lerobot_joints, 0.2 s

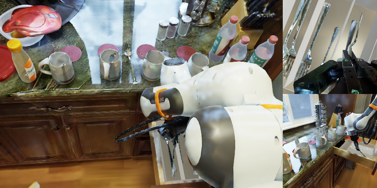R joints -12 9 18 -140 -15 129 -15, 385 14 157, -34 -19 -92, -52 85 2, 5. Camera -27 197 1091, 54 -4 -84, 7 -99 9
{"j1.pos": -11.8, "j2.pos": 8.9, "j3.pos": 17.9, "j4.pos": -139.9, "j5.pos": -14.6, "j6.pos": 128.7, "j7.pos": -14.8, "grip.pos": 6}

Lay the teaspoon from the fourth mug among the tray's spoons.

{"j1.pos": -10.9, "j2.pos": 14.8, "j3.pos": 17.5, "j4.pos": -136.6, "j5.pos": -17.9, "j6.pos": 132.0, "j7.pos": -11.2, "grip.pos": 0}
